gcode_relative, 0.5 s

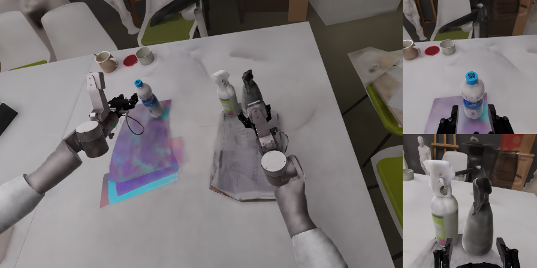R 648 -216 139, 96 19 -21, 21 -98 7, 70. L 689 205 240, 90 -5 -43, -7 -100 -3, 46. Camera 127 -216 853, 51 21 -83, 2 -97 -23

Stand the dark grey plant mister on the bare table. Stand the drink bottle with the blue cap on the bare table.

T1 G91 G1 X8.3 Y-1.3 Z1.9 A2.2 B-1.3 C-1.4 S70.0
T2 G91 G1 X7.0 Y-0.2 Z4.6 A-1.4 B-1.0 C1.2 S46.7
